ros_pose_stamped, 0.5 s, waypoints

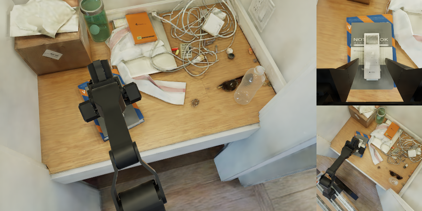R 505 106 73, 39 11 -91, 27 -96 0, 64. Camera 148 7 775, 42 -7 -91, -17 -99 0
pose: {position: {x: 0.5052, y: 0.1059, z: 0.0729}, orientation: {x: -0.969, y: -0.135, z: -0.206, w: 0.030}}
gripper: {position: 0.0639}

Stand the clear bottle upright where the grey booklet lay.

pose: {position: {x: 0.4852, y: -0.0120, z: 0.1284}, orientation: {x: -0.935, y: -0.016, z: -0.348, w: -0.063}}
gripper: {position: 0.0632}
